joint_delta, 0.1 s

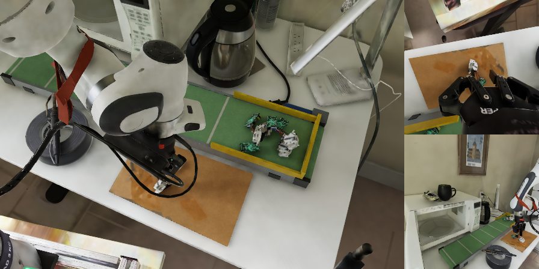R joints -16 11 -20 -152 5 152 -20, 288 -224 57, -17 9 -98, 37 93 2, 46. Camera -52 -413 818, 51 12 -85, 23 -97 0

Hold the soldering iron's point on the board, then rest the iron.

R553427507459425468549500
